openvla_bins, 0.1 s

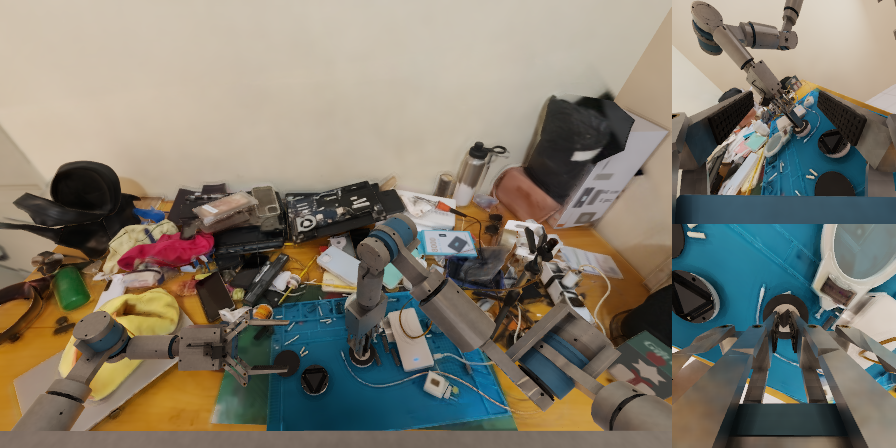R 64 314 727, 1 74 67, 77 -43 47, 13. L -101 252 603, 100 -2 0, 1 99 -15, 81. Base. Camera 766, -1 -74 -67

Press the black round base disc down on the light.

128 127 127 128 128 127 38 128 128 128 128 128 128 226 128 128 128
